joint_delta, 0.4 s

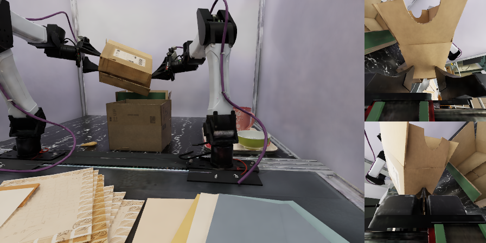R joints 18 100 78 2 -67 26, 352 -18 268, 7 99 -13, 71 -14 -69, 0. L joints 11 66 61 -23 74 -30, 265 185 322, 42 -90 -13, -46 -33 83, 60. Camera -557 -257 250, 97 12 -20, 12 -99 0

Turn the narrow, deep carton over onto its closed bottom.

R487451462612438331500 L448565581401509828501
